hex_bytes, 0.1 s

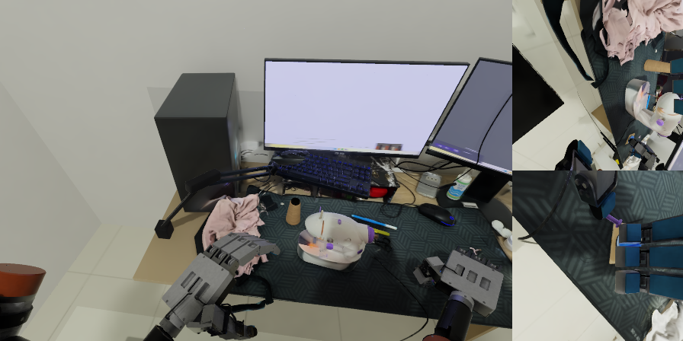R 509 708 315, 6 100 2, -98 6 -19, 12, tips -98 -68 134, -90 -98 127, -59 -104 114, -34 -120 111. L -22 589 216, 42 91 0, 10 -5 99, 145, tips -105 36 147, -158 206 126, -127 221 126, -95 235 127. Base. Camera 743, -1 66 75, 100 1 0

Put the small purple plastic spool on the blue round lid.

8027CC7FD8138157CBEB380080080080080080080080080080080080080080080080080080000E800800800800800800800800800800800800800800800
